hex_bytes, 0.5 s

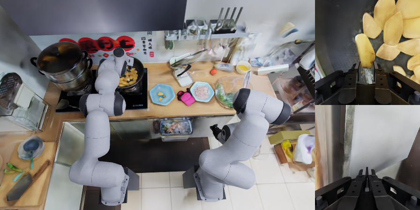R 417 1262 451, -19 71 68, 19 70 -68, 2. L -302 1063 922, -12 90 41, -13 40 -91, 22. Camera 1531, -2 88 47, 100 2 0

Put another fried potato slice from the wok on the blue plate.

800800800800800800FFFC969BE42460C8D87F9FEA
